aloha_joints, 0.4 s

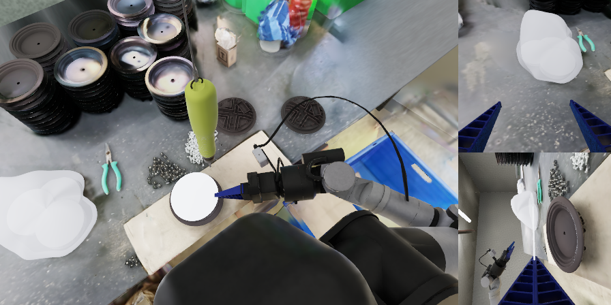R joints 27 -53 -4 -138 -119 34 -75, 278 -111 98, 57 80 -19, -10 -16 -98, 2. L joints 46 67 58 -123 109 50 118, 343 416 157, 76 -31 -57, -38 -93 0, 103. Camera 120 -27 746, 33 -25 -91, -60 -80 0
[0.799, 1.163, 1.019, -2.139, 1.910, 0.865, 2.055, 1.00, 0.465, -0.918, -0.069, -2.412, -2.070, 0.594, -1.313, 0.02]

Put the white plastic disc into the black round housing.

[0.799, 1.163, 1.019, -2.139, 1.910, 0.865, 2.055, 1.00, 0.435, -0.865, -0.020, -2.332, -2.071, 0.633, -1.389, 0.00]
